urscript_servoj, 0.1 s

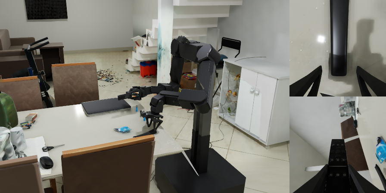R joints -8 2 19 -97 -108 -11 10, 481 -20 173, 84 53 8, -4 21 -98, 35. L joints 40 -41 -67 102 67 70 -61, 416 251 43, 22 7 -97, 26 -97 -1, 62. Camera 994 1682 813, -33 -88 -34, -94 35 0
servoj([-0.1315, 0.0421, 0.3306, -1.6943, -1.8778, -0.1945, 0.1816]) # right
rq_move(166) # right
servoj([0.7028, -0.7201, -1.1770, 1.7759, 1.1662, 1.2175, -1.0698]) # left
rq_move(98) # left

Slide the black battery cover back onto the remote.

rq_move(255) # right
servoj([0.6697, -0.7039, -1.1596, 1.7319, 1.1734, 1.1874, -1.0436]) # left
rq_move(96) # left
